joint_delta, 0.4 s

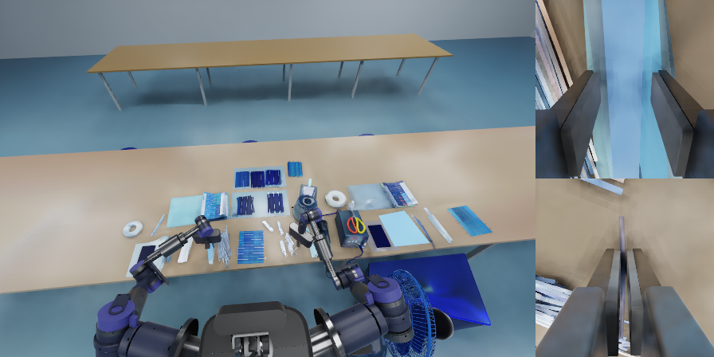R joints 129 -82 -92 -78 11 117 64, 494 -259 17, -1 0 -100, -72 -69 0, 3. L joints 40 65 -36 -82 -52 99 122, 524 294 25, 0 3 -100, 0 100 3, 28. Camera -109 -42 1320, 67 -3 -74, -7 -100 -2

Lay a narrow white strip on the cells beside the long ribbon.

R500500500500500500500497 L501501502505502495501501
